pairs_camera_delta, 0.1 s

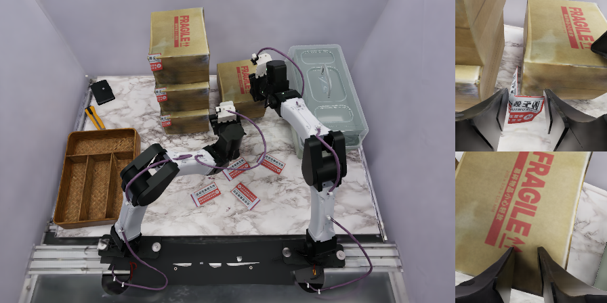R 103 -238 1064, -37 -46 81, 90 -40 19, 26. L -9 -130 1013, -12 -85 52, 98 -17 -5, 41. Camera 982, 1 -46 -89

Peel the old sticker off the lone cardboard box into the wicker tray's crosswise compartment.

R: position x=+2 y=-10 z=-25 rotation rx=+6.0 ry=-1.7 rz=+0.9 grip=-1 | L: position x=-7 y=-2 z=-20 rotation rx=+2.0 ry=+1.4 rz=-3.0 grip=-11
